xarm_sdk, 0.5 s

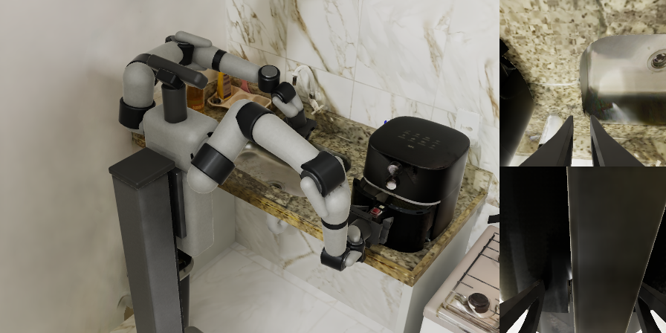R 339 -424 275, 99 0 -10, 0 100 -1, 76. L 382 -122 364, 24 -9 -97, 5 100 -8, 14. Camera -898 -983 1337, 63 53 -56, 64 -77 0
right.set_servo_cartesian([338.6, -424.0, 275.4, -175.0, 84.0, -175.1])
right.set_gripper_position(721)
left.set_servo_cartesian([382.1, -121.8, 364.5, -175.1, 14.2, 178.3])
left.set_gripper_position(133)

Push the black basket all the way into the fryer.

right.set_servo_cartesian([357.4, -420.7, 285.9, -180.7, 85.7, -180.4])
right.set_gripper_position(726)
left.set_servo_cartesian([382.4, -121.8, 364.4, -175.1, 14.3, 178.4])
left.set_gripper_position(143)
